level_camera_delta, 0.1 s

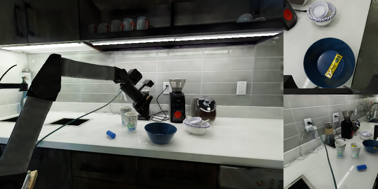R 17 173 574, 69 70 19, 23 5 -97, 49. Camera 315, 0 11 99, 100 1 0

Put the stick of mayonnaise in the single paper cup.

R507504482495509508501
